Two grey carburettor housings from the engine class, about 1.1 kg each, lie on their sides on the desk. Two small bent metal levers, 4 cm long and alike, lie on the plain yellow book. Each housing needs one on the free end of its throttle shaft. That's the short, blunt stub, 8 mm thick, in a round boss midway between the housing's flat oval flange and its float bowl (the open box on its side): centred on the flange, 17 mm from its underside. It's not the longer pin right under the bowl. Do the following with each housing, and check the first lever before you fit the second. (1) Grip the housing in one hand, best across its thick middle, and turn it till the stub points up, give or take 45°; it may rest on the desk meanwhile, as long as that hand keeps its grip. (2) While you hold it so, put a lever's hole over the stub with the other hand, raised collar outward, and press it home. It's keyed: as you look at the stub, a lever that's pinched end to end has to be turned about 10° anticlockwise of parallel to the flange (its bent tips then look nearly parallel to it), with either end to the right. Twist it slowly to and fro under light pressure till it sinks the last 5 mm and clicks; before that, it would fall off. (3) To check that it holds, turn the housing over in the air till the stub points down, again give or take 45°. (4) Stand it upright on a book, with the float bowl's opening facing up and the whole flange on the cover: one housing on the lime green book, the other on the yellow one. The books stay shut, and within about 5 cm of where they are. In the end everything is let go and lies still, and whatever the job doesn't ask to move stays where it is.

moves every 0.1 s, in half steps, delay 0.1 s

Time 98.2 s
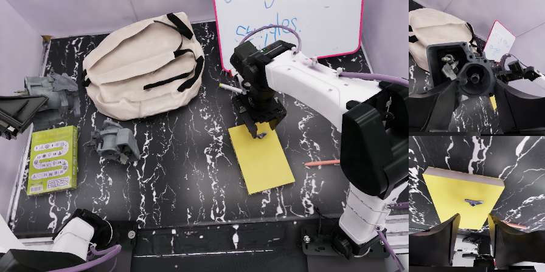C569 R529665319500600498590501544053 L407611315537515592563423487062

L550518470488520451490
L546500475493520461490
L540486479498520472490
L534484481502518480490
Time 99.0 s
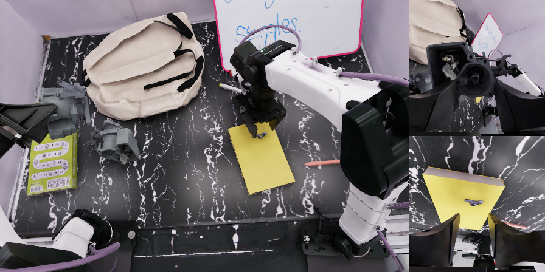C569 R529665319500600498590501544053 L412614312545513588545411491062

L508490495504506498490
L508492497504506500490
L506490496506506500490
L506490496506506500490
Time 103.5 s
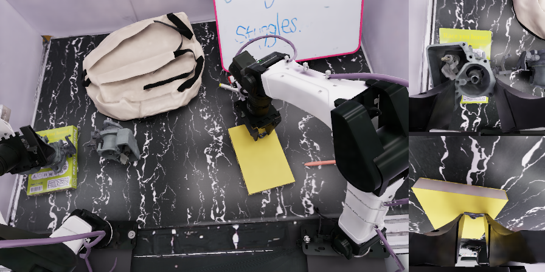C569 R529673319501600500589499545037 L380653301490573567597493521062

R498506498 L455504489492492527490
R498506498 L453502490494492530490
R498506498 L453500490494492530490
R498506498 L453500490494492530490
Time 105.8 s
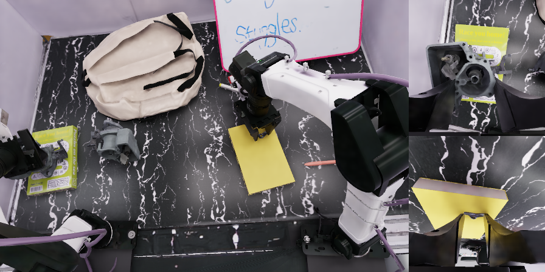C569 R529673319501600500589499545037 L374654298480574564596503527062

R498506498 L548552470483500463521
R498506498 L548548474483500467519
R498506498 L552552470481500464500
R498506498 L559560464477500460500
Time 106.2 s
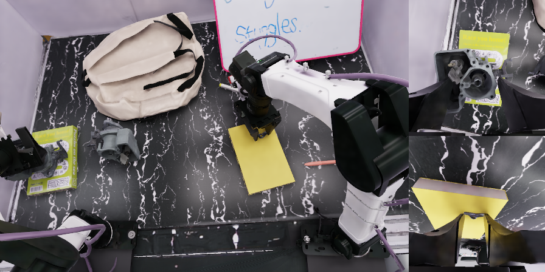C569 R529673319501600500589499545037 L372652299478570568596505526082

R498506498 L561562463475498460500
R498506498 L562548455481498460500
R498506498 L564536449485498461500
R498506498 L565522443491498461500
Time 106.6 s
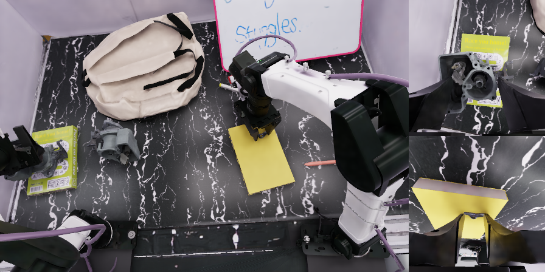C569 R529673319501600500589499545037 L371649299477568569596506527082

R498506498 L569516443493500459500
R498506498 L577510444495502460500
R498506498 L588510445495504458500
R498506498 L622538451488506453500
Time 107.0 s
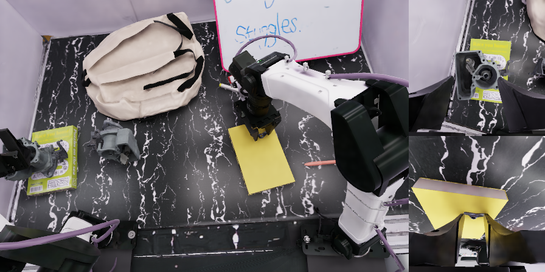C569 R529673319501600500589499545037 L370638295471560575595511528082

R498506498 L646562459480506452500
R498506498 L635582468476506446500
R498506498 L613602469472502442500
R498506498 L583618462467494435500
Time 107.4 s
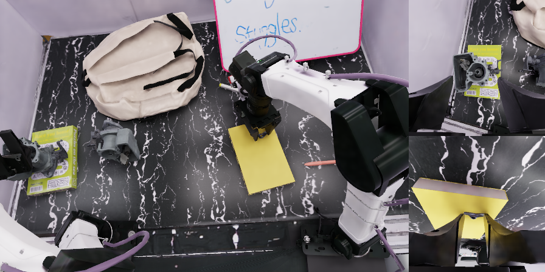C569 R529673319501600500589499545037 L379630295471552580596519522082

R498506498 L571622459467492433500
R498476498 L598622457465494437500
R498476498 L596618457465494439500
R498448498 L616608457464496447500
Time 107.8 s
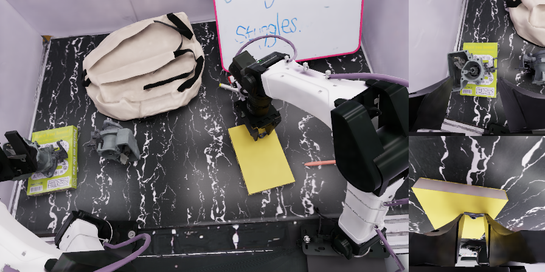C569 R529673319501600500589499545037 L382636294475558578597511522082

R484430495498512502490 L622586457467496459500
R471412492498522502490 L632588454465498463500
R473424492500520502490 L608588450465494461500
R461438481498532502490 L597596443461490463500
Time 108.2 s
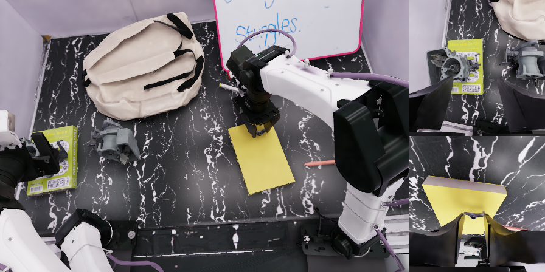C569 R526667320500600501592499540037 L396635295479555581598515515082

R454450472496542502490 L593604441457488463500
R461456479496536502490 L583604442457490465500
R451456480498542502490 L583598442460492471500
R449462480496548502490 L567596439459486479500
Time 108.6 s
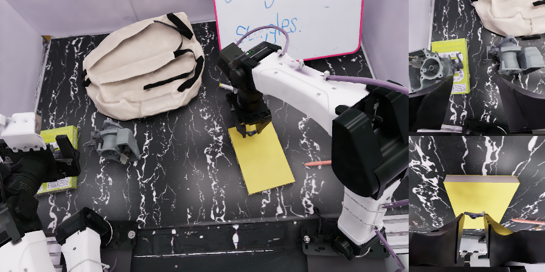C569 R520664317500600501597500526037 L405637295483555582599512513082

R444464478496556500490 L572606445457490481500
R440462475496556500490 L566602447459490487500
R446462478496554500490 L534596450463480491500
R451462480496550502490 L513590457466474497500
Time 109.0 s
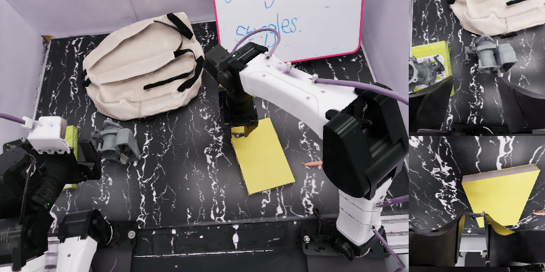C569 R511662315500600501600500503037 L421641295496555583600506500082

R461466483496544500490 L499580464470472502500
R467468483496540500490 L496572472473474506500
R473468486496532500490 L494564475475478508500
R477468486496528500490 L488564477475478510500
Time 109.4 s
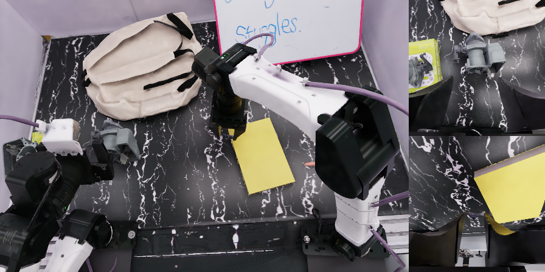C569 R505661313500600500599500485037 L426642296496553585600502503082

R481468488498524500490 L484564479473480512500
R483470489498522500490 L484566479473482514500
R489472491498516500490 L478568474471484514500
R491472491498514500490 L480568472473486516500
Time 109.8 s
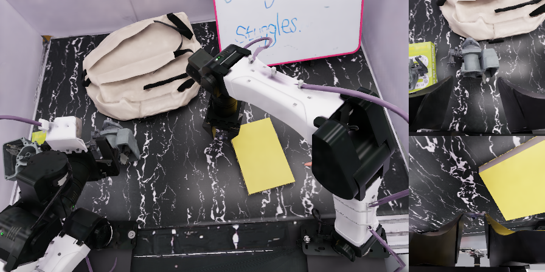C569 R502660312500600500597500476037 L428641298496550586600500505082

R490472493498514500490 L480568472473486516500
R490472493498512500490 L480568472473488516500
R489472491498512500490 L482568473473488518500
R489472491498514500490 L480568474473488518500
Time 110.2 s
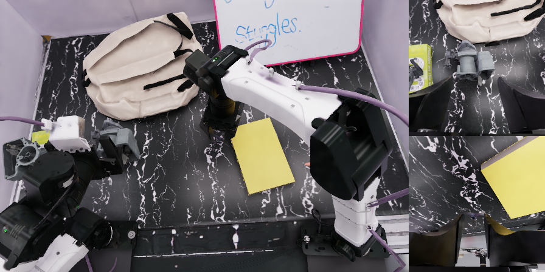C569 R500660312500600500596500471037 L430641299496548588600497506082

R491472491498512500490 L478570474470488520500
R494472494498510500490 L474570472468490520500
R498472496498506500490 L468572469468488522500
R502472496 L468572467468488522500
